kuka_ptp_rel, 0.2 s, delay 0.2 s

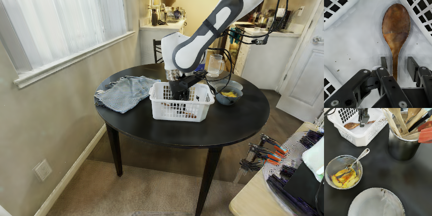R joints 4 32 16 -113 -14 131 20, 520 176 20, -21 -11 -97, -19 98 -7, 37. Camera 67 640 449, 67 -50 -55, -59 -80 2

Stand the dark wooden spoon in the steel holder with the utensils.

PTP_REL {A1 -0.03, A2 -0.05, A3 0.00, A4 0.00, A5 0.11, A6 -0.09, A7 -0.06}
GRIP(0.3)
